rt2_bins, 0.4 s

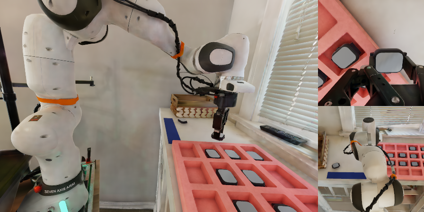R 553 -151 71, 0 -2 -100, 87 49 -1, 52. Camera 150 -474 286, 39 89 -26, 92 -38 7

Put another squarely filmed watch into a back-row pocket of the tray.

0 134 82 128 127 128 155 221
